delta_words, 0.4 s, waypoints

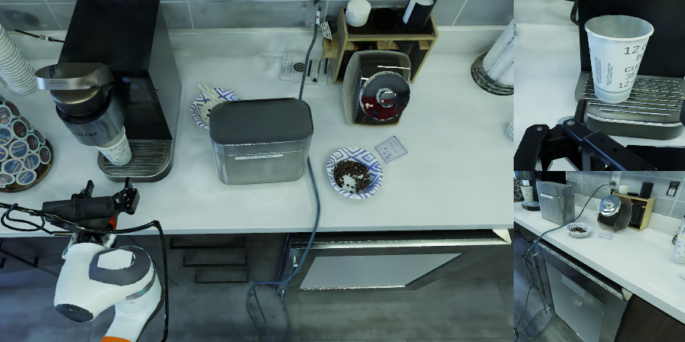R -358 871 415, -8 34 94, 100 -1 9, 88. Camera 992, 0 89 45, 100 0 0

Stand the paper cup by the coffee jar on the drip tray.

R left 2 up 8 near 6 tipleft 1 close 1
